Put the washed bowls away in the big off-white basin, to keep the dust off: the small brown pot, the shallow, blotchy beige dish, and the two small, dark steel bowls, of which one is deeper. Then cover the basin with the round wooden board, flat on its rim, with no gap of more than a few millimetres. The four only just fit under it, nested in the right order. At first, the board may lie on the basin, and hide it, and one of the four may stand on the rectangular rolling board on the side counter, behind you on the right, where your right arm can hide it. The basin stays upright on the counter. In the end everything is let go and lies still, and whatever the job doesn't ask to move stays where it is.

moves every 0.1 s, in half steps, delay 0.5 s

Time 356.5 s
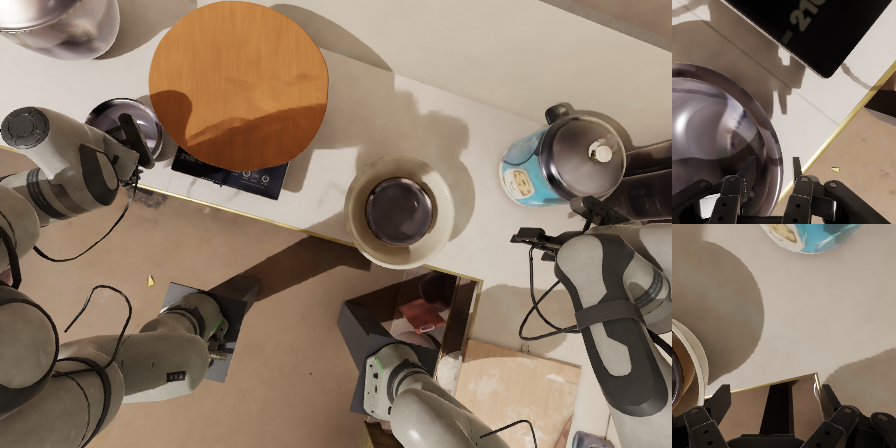C582 R643672243500600500588501452088e579561152 L393715299497600508536509407030e423566219

L500470500500500500484
L500440500
L497398476500504500490
L494384452500508500490
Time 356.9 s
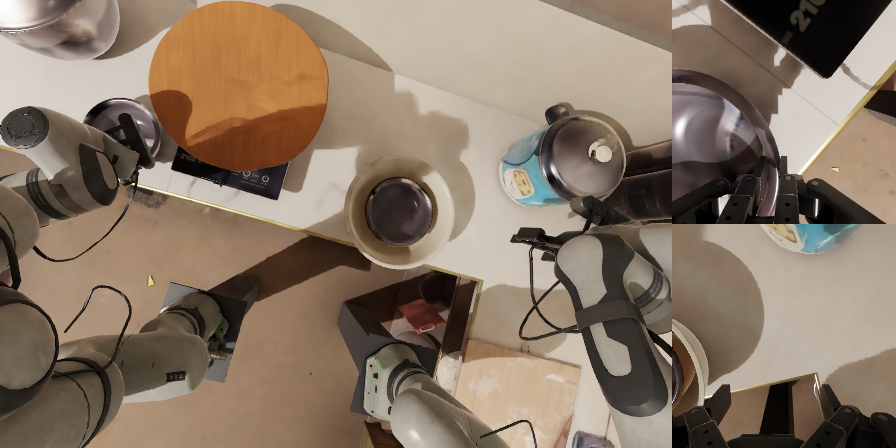C582 R643672243500600500588501452088e579561152 L393715299497600508536509407016e423565218

L502380430500508500490
L512384428500508500490
L530392426500508500490
L539396428500508500490
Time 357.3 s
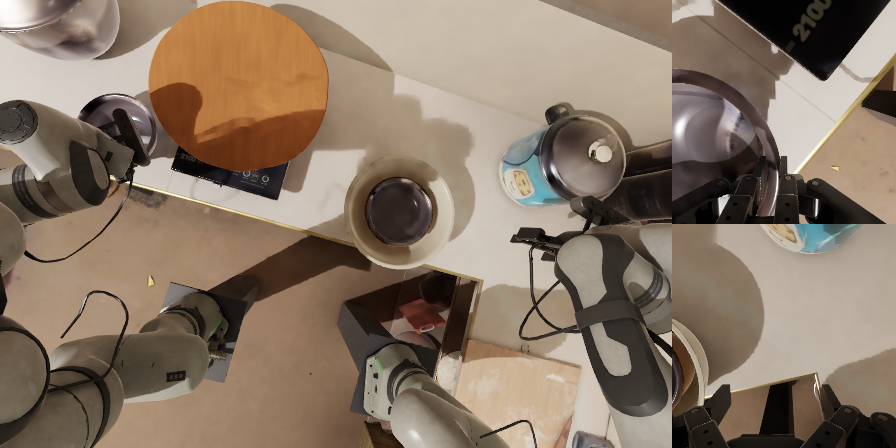C582 R643672243500600500588501452088e579561152 L393704298497600508535509407016e423564205

L557404425500508500490
L566408426500508500490
L583420428500508500490
L595426432499508498490
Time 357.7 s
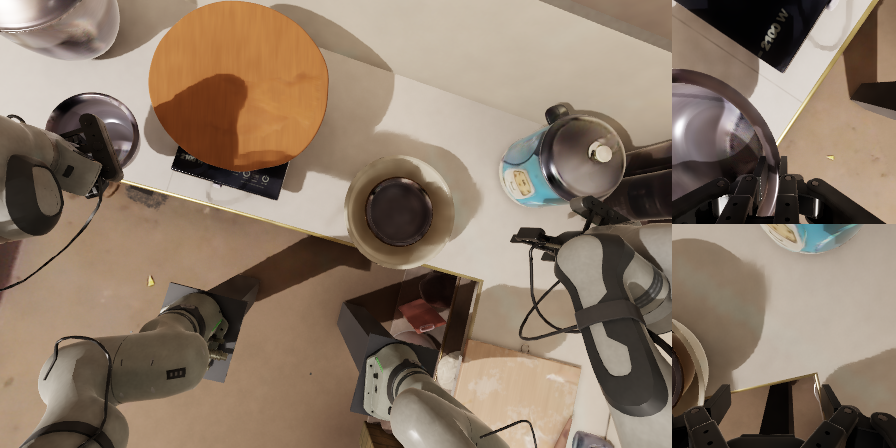C582 R643672243500600500588501452088e579561152 L395679284497600509529509405016e425565172

L607438437499508498490
L612446442499508498490
L620458448500508500490
L626466452499508498490
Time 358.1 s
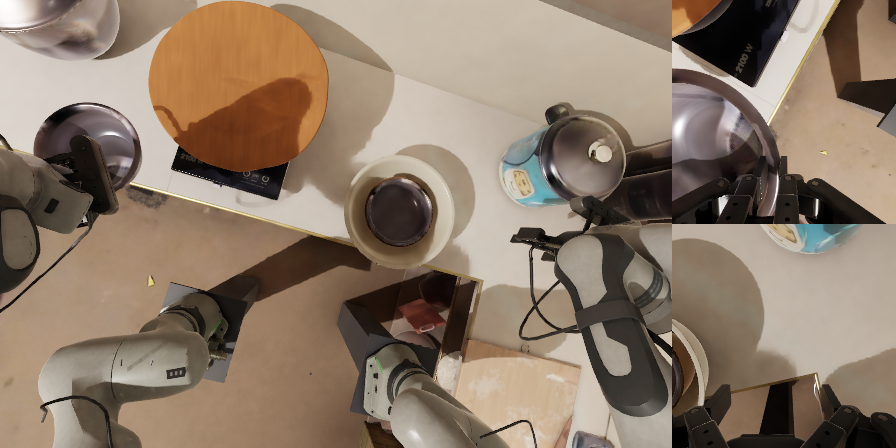C582 R643672243500600500588501452088e579561152 L408659268497600509523509403016e427577145

L631476457499508498490
L632482461499510498490
L635492469500510500490
L636498472499508498490
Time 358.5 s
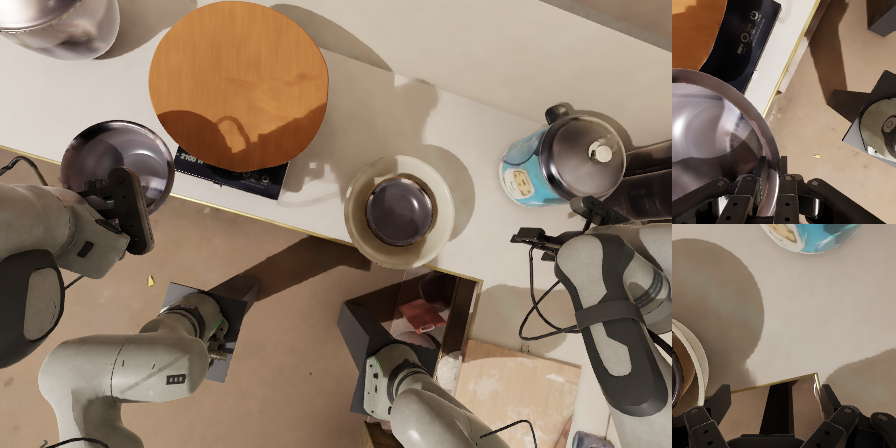C582 R643672243500600500588501452088e579561152 L430648255498600509517509402016e424590131

L638506480499508498490
L639508484499508498490
L638516486499508498490
L639520490499508498490
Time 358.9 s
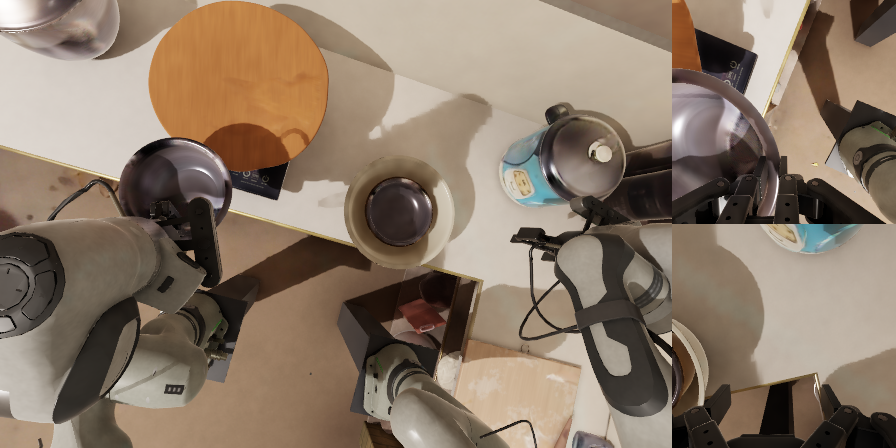C582 R643672243500600500588501452088e579561152 L457645247498600509510509401016e418592130

L636526495499508498490
L639528497500508500490
L636530502499508498490
L635534504499508498490
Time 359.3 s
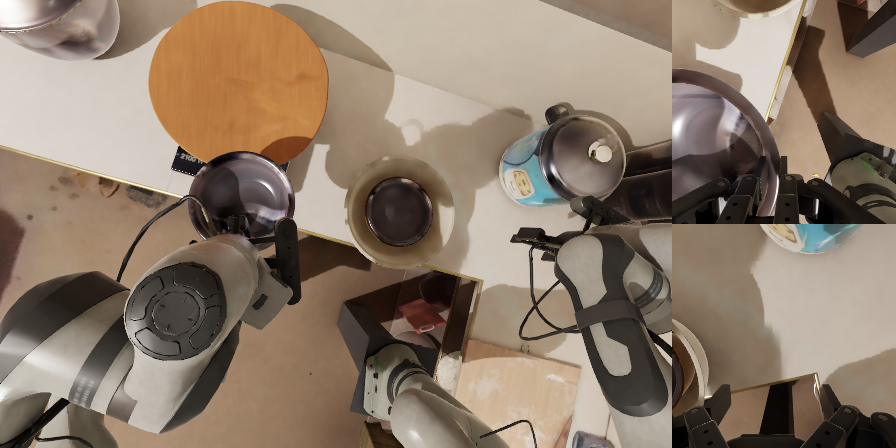C582 R643672243500600500588501452088e579561152 L486647243499600509504509400016e419583138

L632538509499508498490
L633542511500510500490
L632544515500508500490
L630546518500508500490
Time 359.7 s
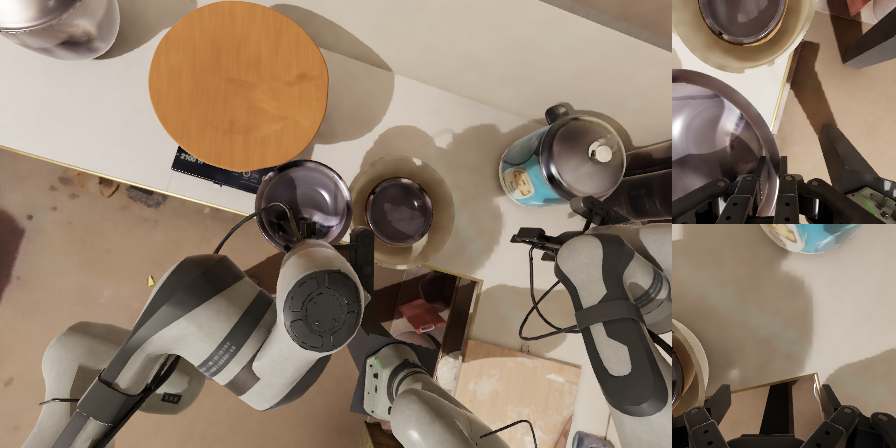C582 R643672243500600500588501452088e579561152 L513654241500600509498509400016e428572153

L629548520500508500490
L616546520499506498490
L576530517
L556524513500502500490
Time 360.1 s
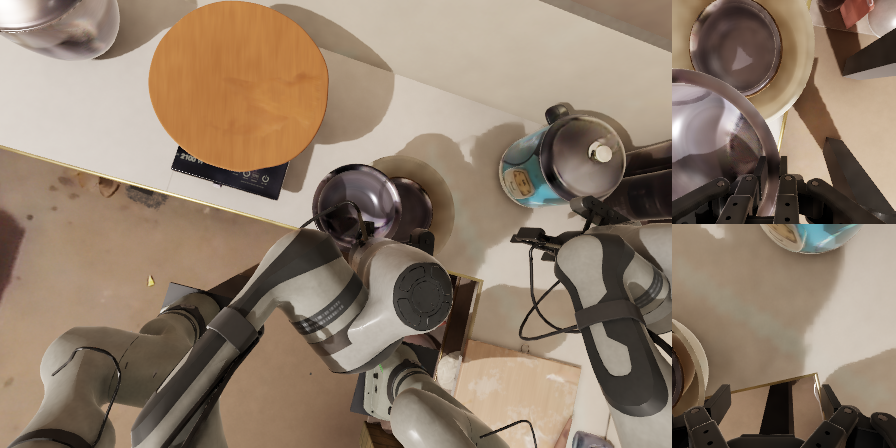C582 R643672243500600500588501452088e579561152 L540663243501600509491509401016e441565177

L554516507502504501490
L546512499
L514512506
L496496507
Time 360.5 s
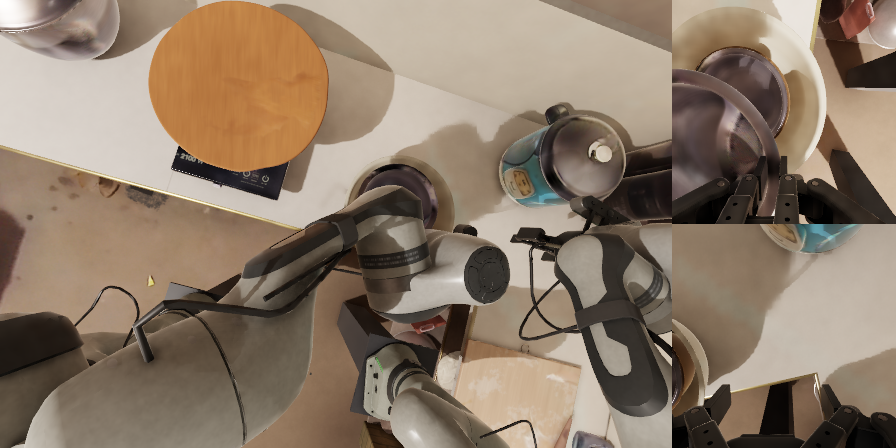C582 R643672243500600500588501452088e579561152 L562673247502600507487507401016e451566210

L502492493
L502502493
hold
hold
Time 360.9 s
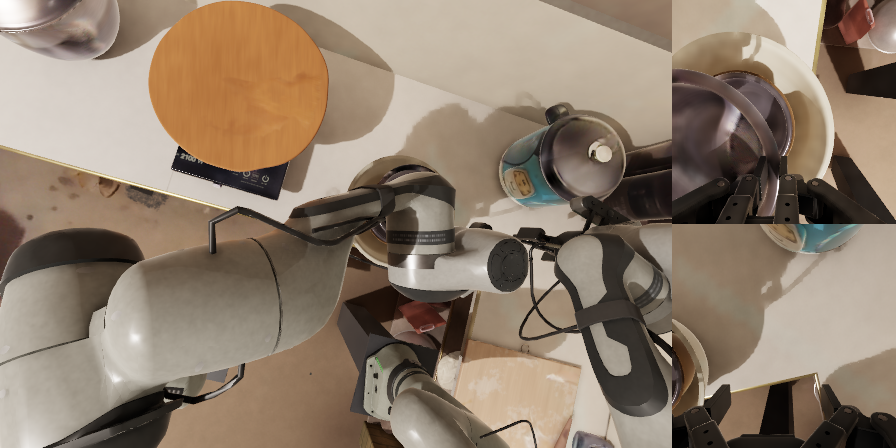C582 R643672243500600500588501452088e579561152 L569676249501600508485508401016e456572223

L503498497
hold
hold
hold
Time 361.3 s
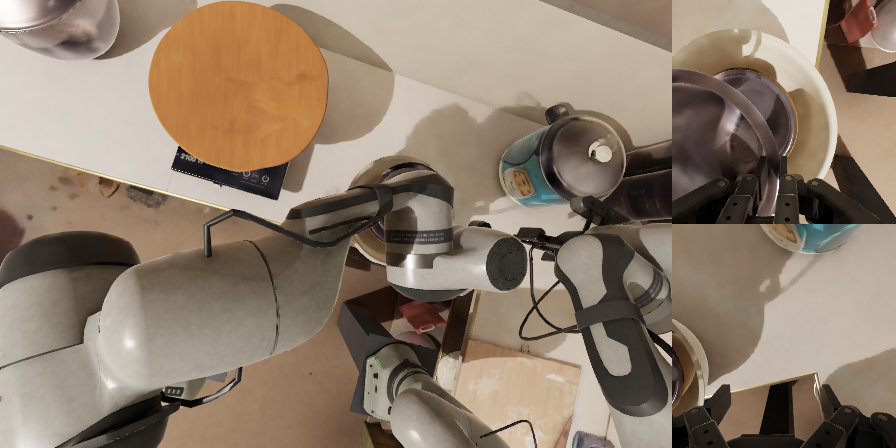C582 R643672243500600500588501452088e579561152 L568676248501600508485508401016e456571223

hold
hold
L508528491
L518558482
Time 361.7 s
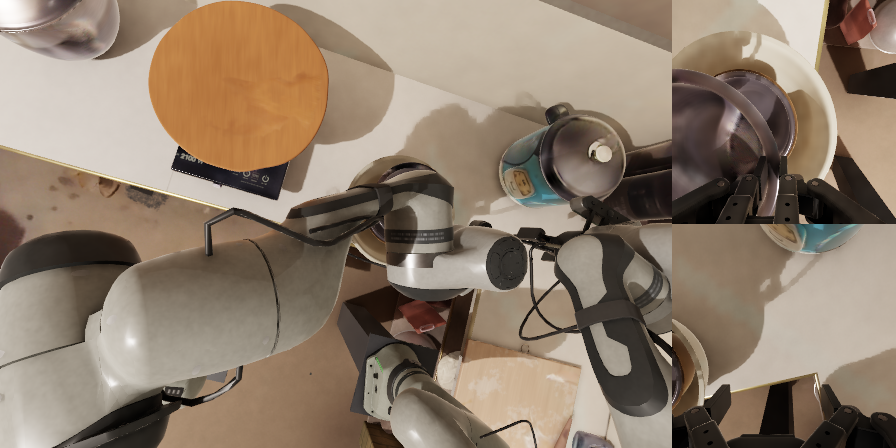C582 R643672243500600500588501452088e579561152 L569675248502600508485508402016e457572224

L518592482502500499490
L512602492
L505580503
L505558503
L503536503
L502534501
L510522499502490499490
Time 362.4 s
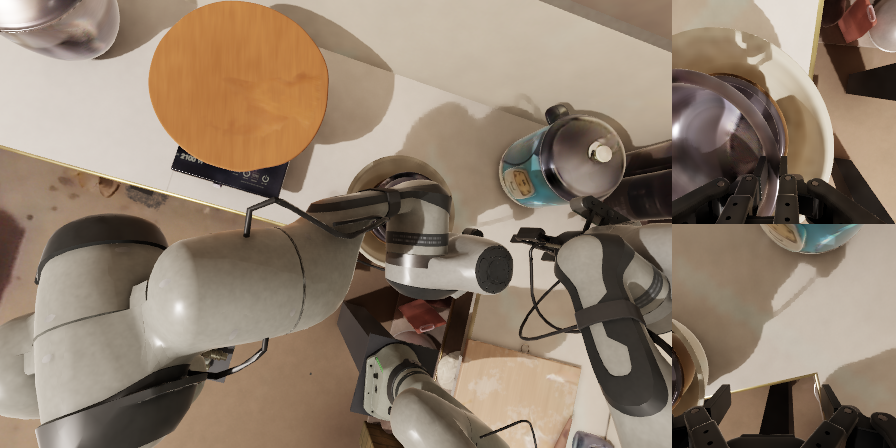C582 R643672243500600500588501452088e579561152 L571689245501600508484508402016e461576228

L516510499502480499490
L520502498501476502490
L521504500500476500490
L520504503500478500490
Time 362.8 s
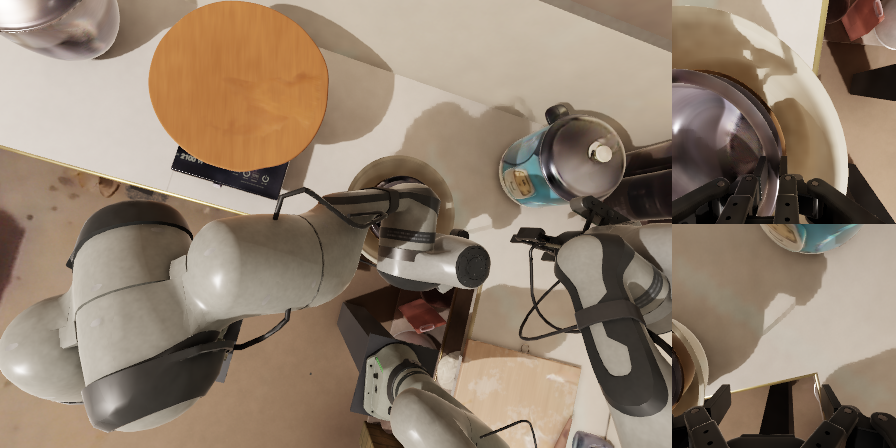C582 R643672243500600500588501452088e579561152 L571701245501600508484509402016e465580232

L515504502500482500490
L502504499500500500490
L487506498500518500490
L487506498499514498490
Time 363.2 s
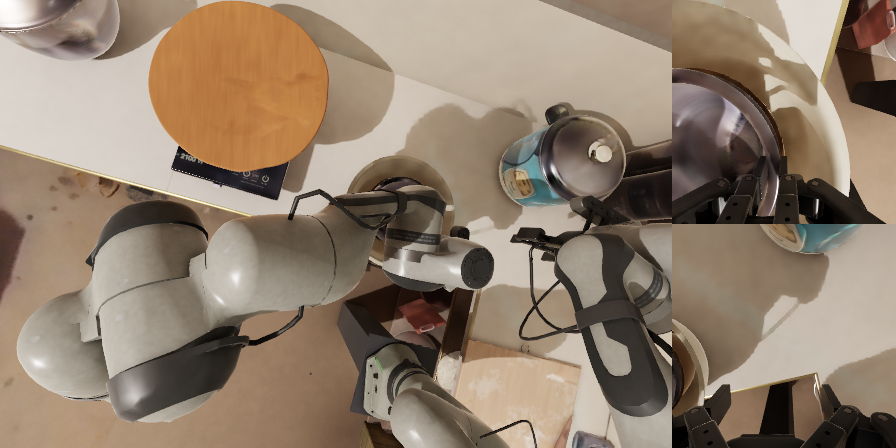C582 R643672243500600500588501452088e579561152 L575702245500600509501509400016e469583232

L493504498
L497504497
L497504497
L497504497
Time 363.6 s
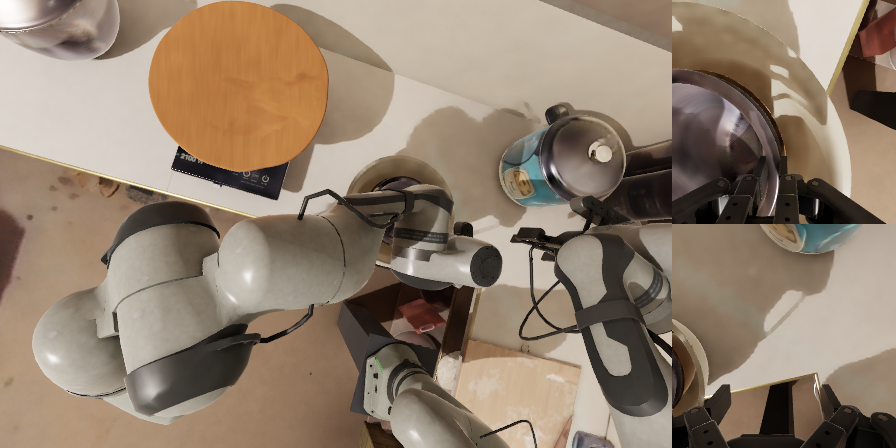C582 R643672243500600500588501452088e579561152 L576703245499600509501509400016e470584232

L497504497
L497504497
L497504497
L497504497501500502516
L498504499501500502516
L498504499500500500516
L505498503499500498509
L499468504500500500540
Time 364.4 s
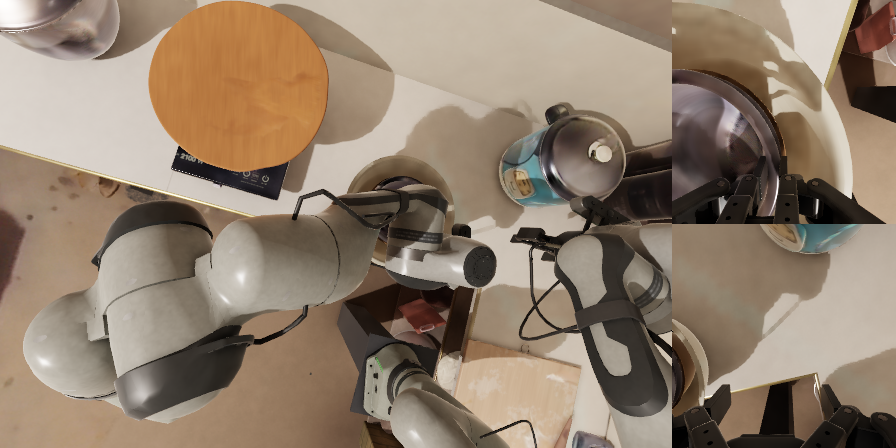C582 R643672243500600500588501452088e579561152 L575703245500600509500509400016e469583232

L496440501501500502540
L455418509500500500540
L413424515498498501540
R473498514505500509462 L380440525496496499539
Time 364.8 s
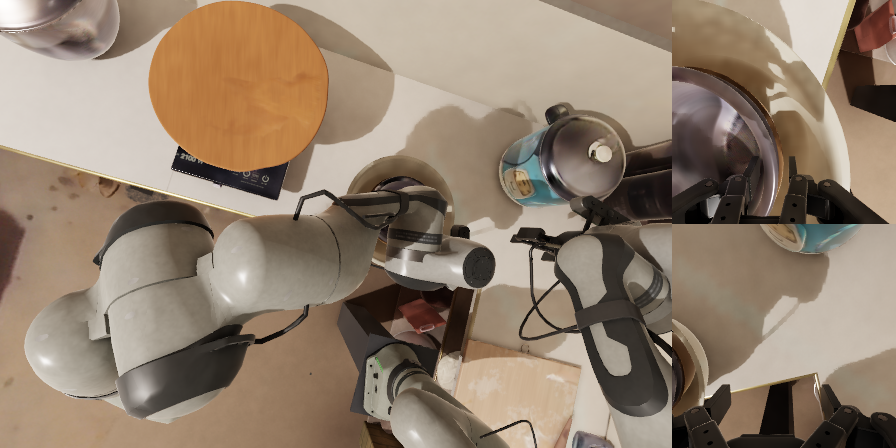C582 R643672243500600500588501452088e579561152 L575703245500600509501509400032e468582231

R446496528509500518462 L382446522498496499530
R407494546515500531465 L382448518498498499522
R389492554520500538475 L378448519498498499514
R378492561523500541485 L381448521498496499505
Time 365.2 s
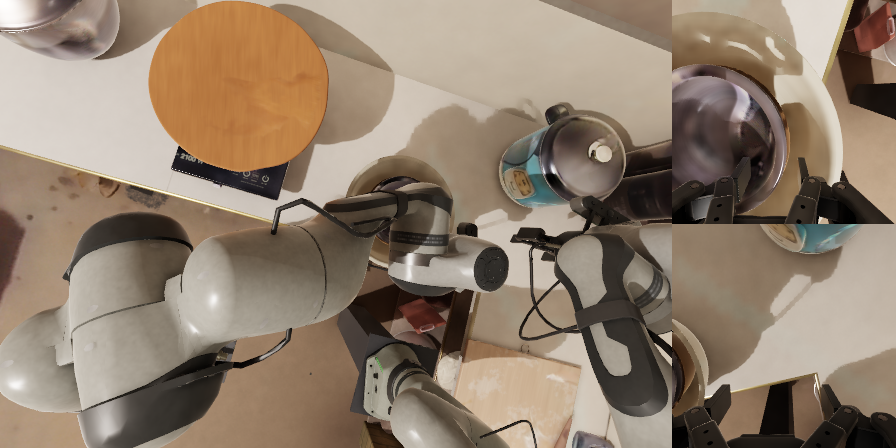C582 R643672243500600500588501452088e579561152 L567689247499600509502509400058e461575222

R378492561525500541494 L383450520
R378490561525500543500 L385450521495498497500
R379490563523500543500 L382450524495496497500
R381492564523498541500 L382450522
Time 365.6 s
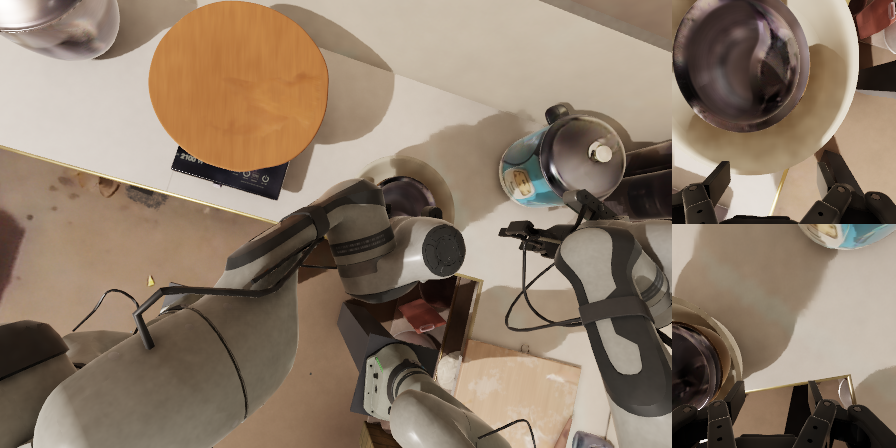C582 R626671251480597510585523453055e579561152 L541678253499600507504507400088e447564197

R380494567523498541500 L385448519498498499500
R379492565525500543500 L385448519
R381490564525502543500 L383446522496498499500
R381490564523502541500 L383448522498496501500
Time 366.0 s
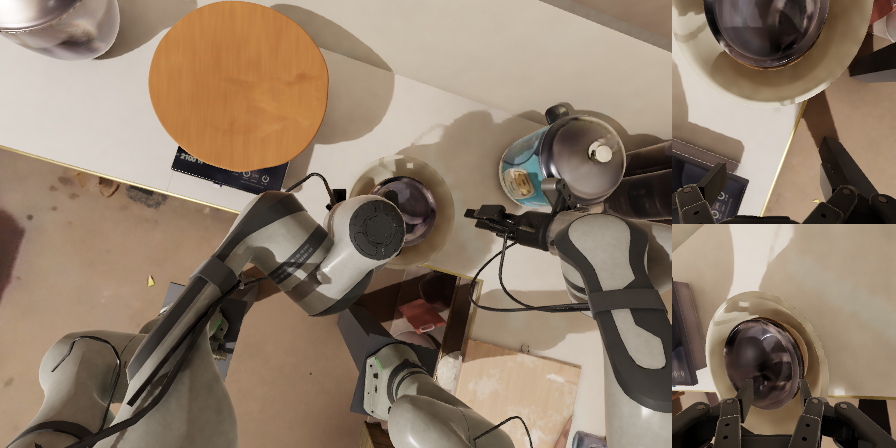C582 R600669264452584526573555459049e580561153 L516668258499600505508505400088e440565171

R379490565523500541500 L382448524498496501500
R382490566525500541500 L382450524498498499500
R384490567525500541500 L380450525498498499500
R384492566525502541500 L384450524498498499500
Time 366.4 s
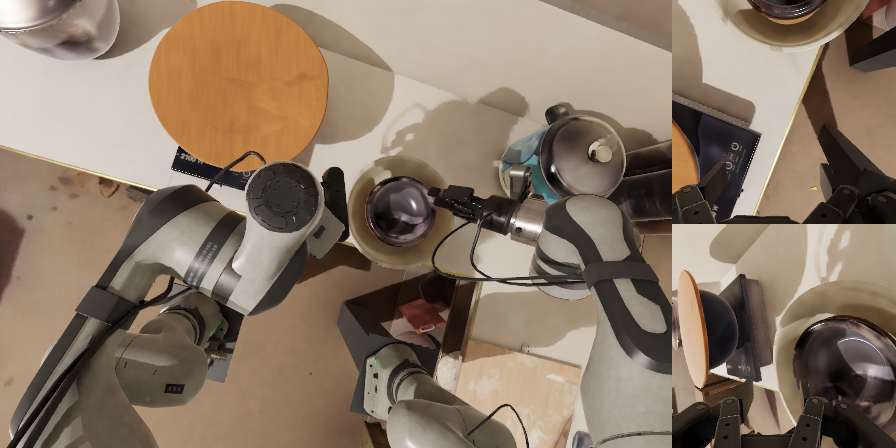C582 R574667277430560539552580471049e581562161 L491657263500600503510503401088e433569158

R386490567523502541500 L387450521498498501500
R410492554518502532500 L409460518
R433492543515500523500 L430470517498498501500
R471492523508500512500 L469486507
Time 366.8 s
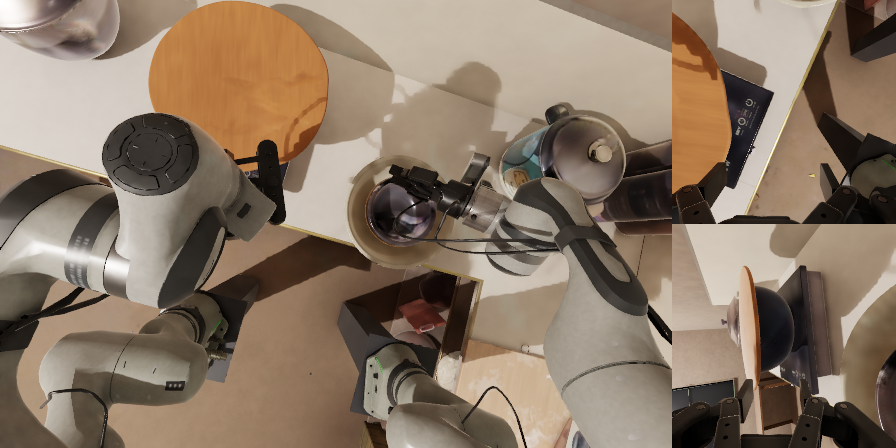C582 R549665289416529546525596486049e581565175 L466647269500600502513502401088e430571153

R492496509 L490496503
R505498503
R501496502
hold
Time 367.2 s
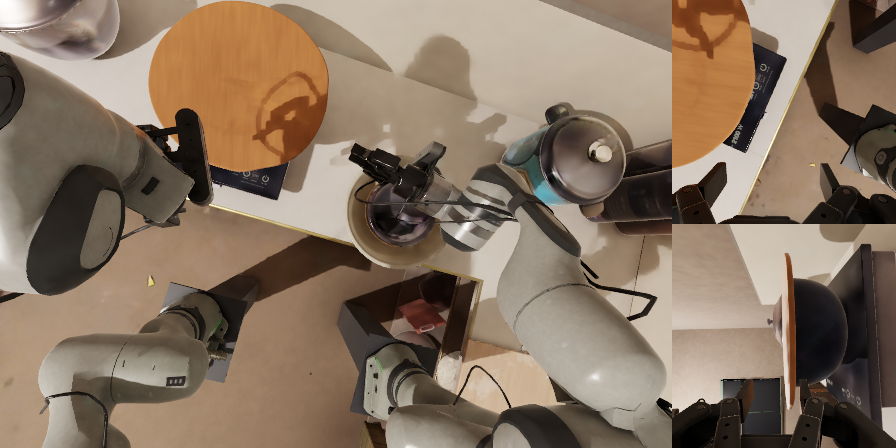C582 R530664299412504548503600498049e581570189 L448639272500600501515501401088e429571152

hold
R480512516
R460526535
R433540555
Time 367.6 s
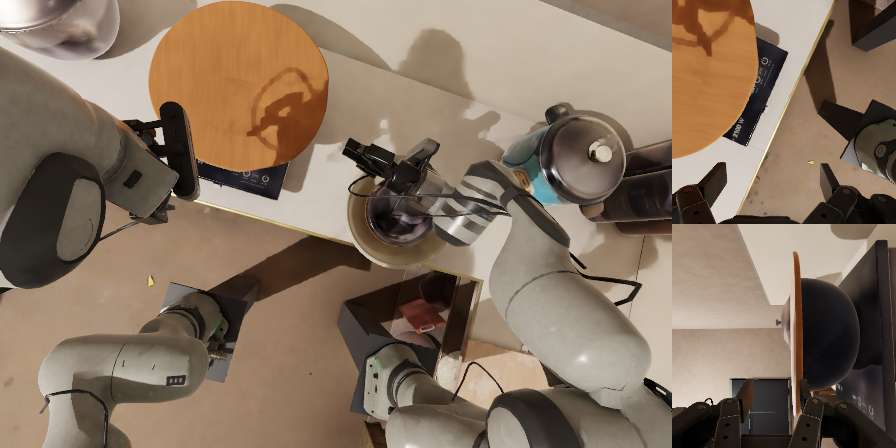C582 R528664301412500548500600500049e580573193 L445638273500600500515500401088e429571153

R425542564
R438522552
R456506536
R471496521
R468500520
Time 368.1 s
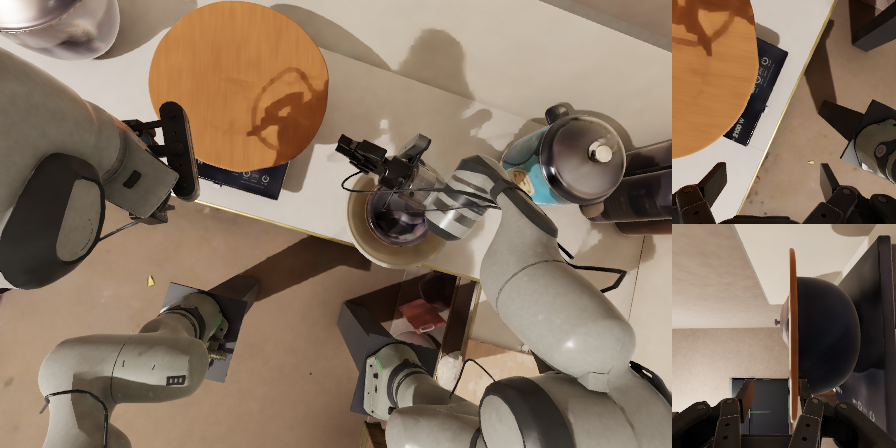C582 R520668306412500548499600500049e579576198 L445638273500600500515500401088e429571153

R479504514
R494502508
R505500503500502500460
R502500501500502500460
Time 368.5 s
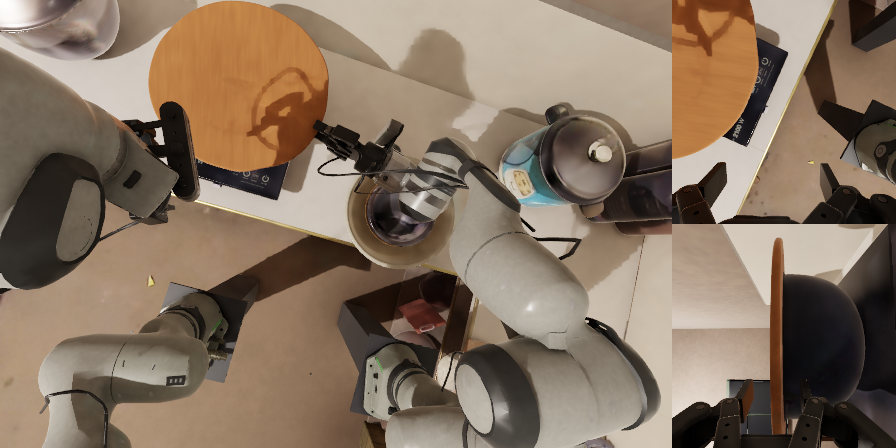C582 R509671314412500548500600500049e575581205 L445638273500600500515500401088e429571153

R500498500500500500460
R500498500500500500463
R500500500500500500473
R500500500500500500483
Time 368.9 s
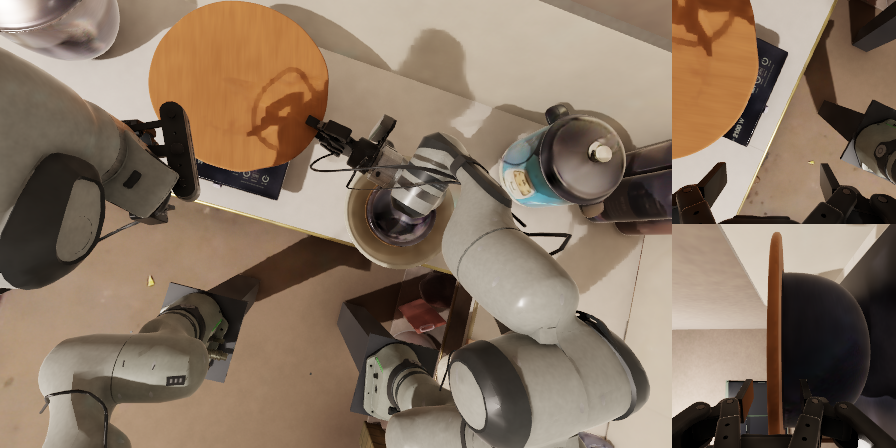C582 R506671316412500548500600500048e574582206 L445638273500600500515500401088e429571153

R500500500500500500489
R500500500500500500489
R502474499500500500489
R503446497
